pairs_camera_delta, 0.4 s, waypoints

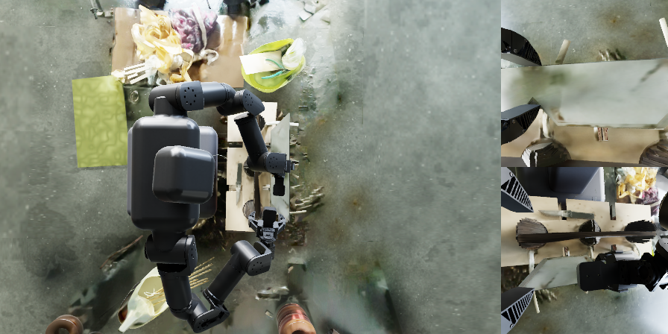R 65 188 1758, 1 -43 90, 100 8 3, 94. L 147 -1 1944, 14 2 99, -99 -6 14, 55. Camera 1996, 2 -1 -100

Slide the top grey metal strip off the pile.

R: position x=+0 y=+0 z=+0 | L: position x=+6 y=-29 z=-1 rotation rx=+0.4 ry=+0.5 rz=+1.9 grip=-11
